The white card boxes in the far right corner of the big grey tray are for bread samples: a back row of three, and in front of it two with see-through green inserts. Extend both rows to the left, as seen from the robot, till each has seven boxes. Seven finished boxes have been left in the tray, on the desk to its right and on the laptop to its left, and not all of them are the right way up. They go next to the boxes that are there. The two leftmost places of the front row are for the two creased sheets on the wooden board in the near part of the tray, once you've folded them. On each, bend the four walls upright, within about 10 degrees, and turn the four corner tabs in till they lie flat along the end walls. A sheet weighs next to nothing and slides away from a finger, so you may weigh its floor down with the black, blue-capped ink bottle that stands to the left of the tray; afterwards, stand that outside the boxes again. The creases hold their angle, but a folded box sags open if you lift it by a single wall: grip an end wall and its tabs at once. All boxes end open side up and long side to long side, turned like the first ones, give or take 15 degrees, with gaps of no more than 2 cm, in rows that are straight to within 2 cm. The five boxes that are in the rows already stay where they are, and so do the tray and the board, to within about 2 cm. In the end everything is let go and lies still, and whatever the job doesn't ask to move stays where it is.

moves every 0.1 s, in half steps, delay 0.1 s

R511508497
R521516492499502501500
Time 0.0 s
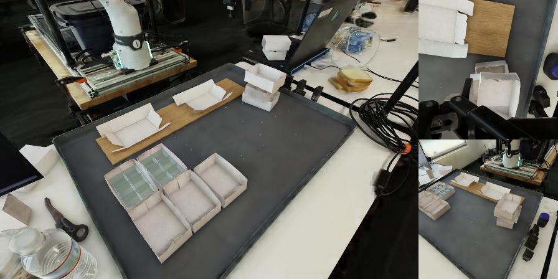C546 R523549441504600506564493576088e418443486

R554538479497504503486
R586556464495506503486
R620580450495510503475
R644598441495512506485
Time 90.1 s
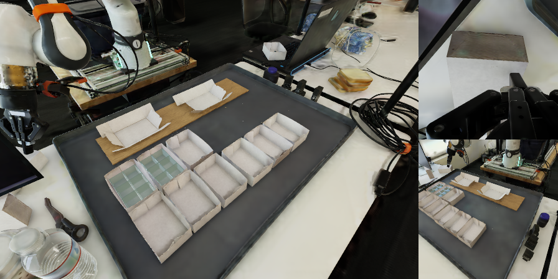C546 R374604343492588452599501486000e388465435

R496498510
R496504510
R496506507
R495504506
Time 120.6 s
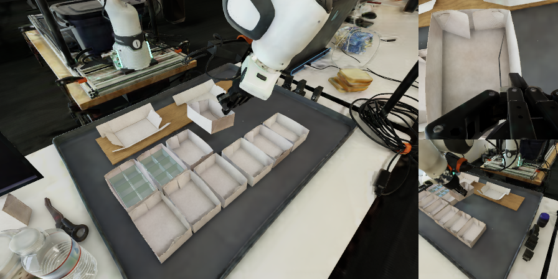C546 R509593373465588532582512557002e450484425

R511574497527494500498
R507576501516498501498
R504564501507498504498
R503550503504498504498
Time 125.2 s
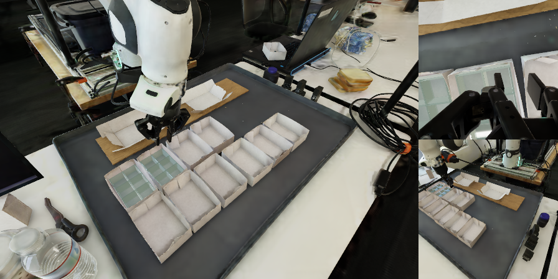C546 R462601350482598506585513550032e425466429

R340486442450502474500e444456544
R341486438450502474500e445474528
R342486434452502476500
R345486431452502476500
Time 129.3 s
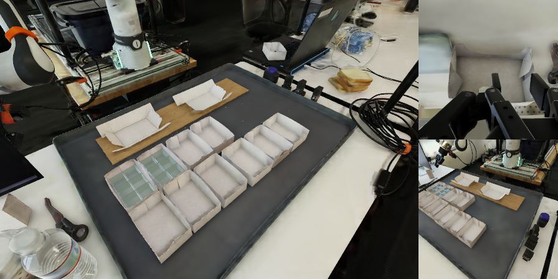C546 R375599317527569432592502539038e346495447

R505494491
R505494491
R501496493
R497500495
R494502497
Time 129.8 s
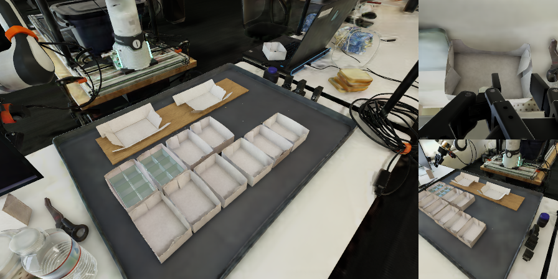C546 R377598316527569432592502539038e347495446

R496504499
hold
hold
hold
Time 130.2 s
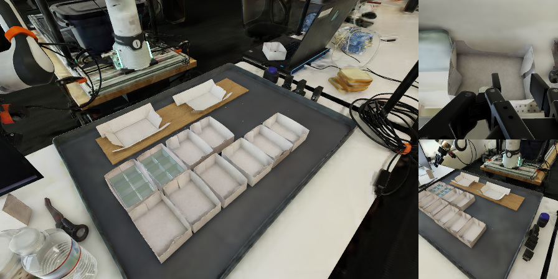C546 R376599316526569432592503538038e348494446

hold
hold
hold
Re497500506
Re500494506
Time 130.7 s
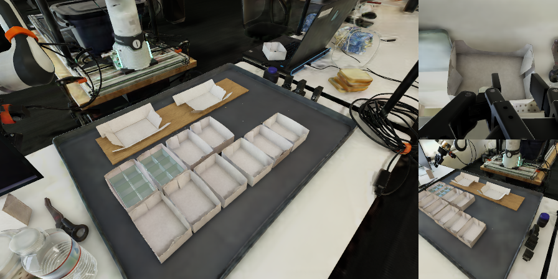C546 R376599316526569432592502538038e348494445

Re503488505
R506498503e503486505
R512496505e505482507
R510494509e506482505
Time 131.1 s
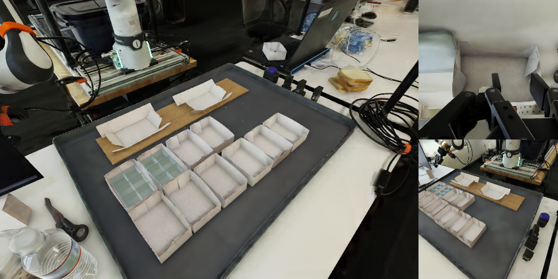C546 R375599315526569432593502537038e348494445

R503496511e509482502
R498496511e511480499
R495498512e518478492
R497500506e529474480
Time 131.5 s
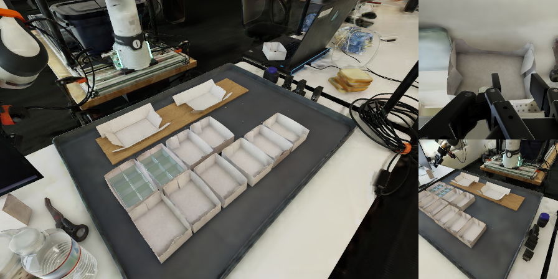C546 R376599316526569432592503538038e349492445

R503500503e545464465
R510500498e564450453
R514498494e585436442
R518496486498496496500e604422435
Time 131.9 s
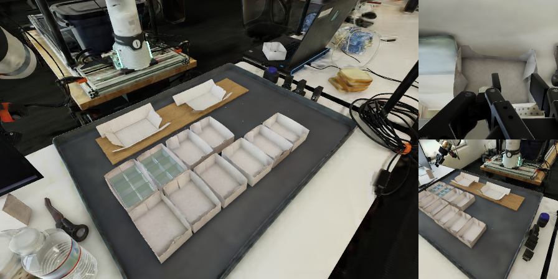C546 R373599318524570433593504537038e350490445

R526492477497494495500e625412427
R529480464493496493500e642404423
R521464452489498498500e650404425
R515448444486500501500e649414435
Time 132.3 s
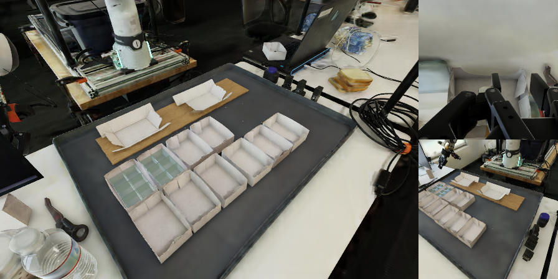C546 R374605323527572437592499539038e359483440

R514448448486500501500e637432449
R522462461489498501500e621450458
R524480473491498498500e610468461
R524492479494498495500e601480462
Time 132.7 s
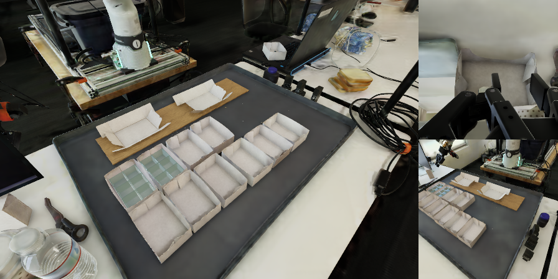C546 R373599318525571434592504538038e378472433

R527498484495498493500
R525502487
R518502492
R505500494
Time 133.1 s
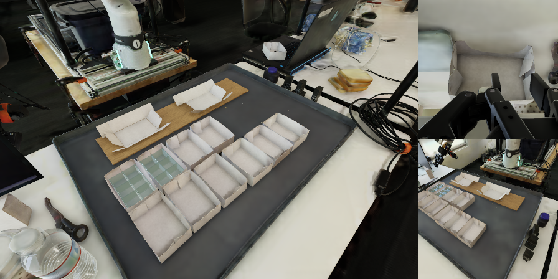C546 R376599317527569433592503539038e388470429

R497500497
R496500499
hold
R503500497
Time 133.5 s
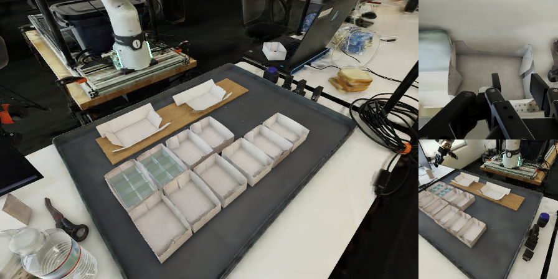C546 R375599316527568432592502539038e389470429

R505500497
R503500497
hold
hold
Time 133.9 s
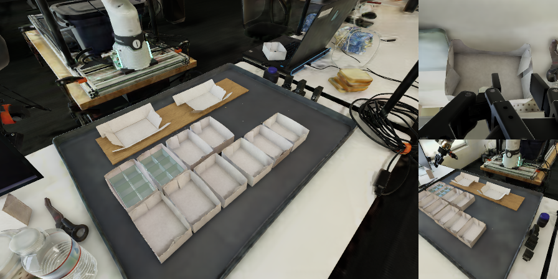C546 R376599316528568432592502539038e389470428

R496500499
hold
hold
hold
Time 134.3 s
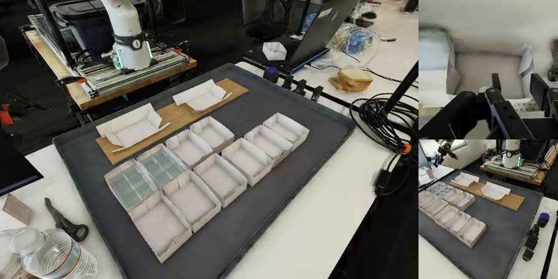C546 R376599316527568432592502539038e389470428

hold
R494502497
R490502493500502500500
R484504491499502499500
R485504492
R484508491
R484510488497502497500
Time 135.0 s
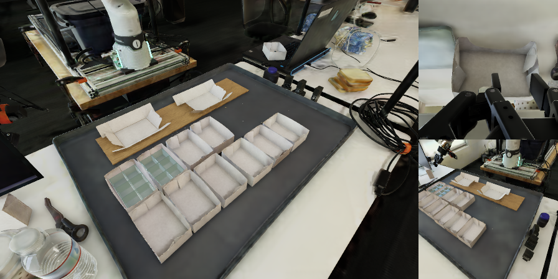C546 R374598315527568432592503538038e389470428

R482512487
R481514485496502496500
R485514487
R485514487496500496500
